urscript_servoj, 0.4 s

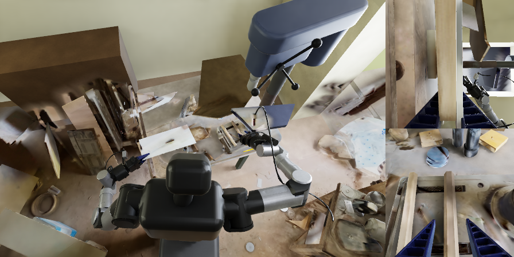R joints -40 -90 56 -99 -107 11 -112, 493 -340 87, 71 36 -60, 45 -89 0, 45. L joints 7 34 8 -76 136 71 114, 340 249 50, 65 -76 -2, 1 -2 100, 22. Camera -139 -45 1315, 47 2 -88, 3 -100 0
servoj([-0.6912, -1.5768, 0.9842, -1.7362, -1.8598, 0.1922, -1.9515]) # right
rq_move(145) # right
servoj([0.1233, 0.5976, 0.1349, -1.3184, 2.3747, 1.2313, 1.9947]) # left
rq_move(201) # left

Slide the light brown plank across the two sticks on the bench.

rq_move(142) # right
servoj([0.1039, 0.5966, 0.1362, -1.3061, 2.3810, 1.2348, 1.9915]) # left
rq_move(255) # left
